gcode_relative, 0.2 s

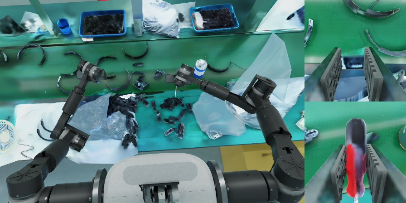R 644 -176 85, 57 -12 -81, -18 -98 1, 18. L 638 308 117, 25 1 -97, 1 -100 0, 22. Camera 7 18 1251, 38 -2 -92, -7 -100 0

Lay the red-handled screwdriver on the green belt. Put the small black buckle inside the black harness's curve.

T1 G91 G1 X52.9 Y10.3 Z1.2 A0.0 B0.0 C0.4 S5.4
T2 G91 G1 X18.2 Y-48.3 Z-15.0 A0.1 B0.1 C-2.4 S9.1
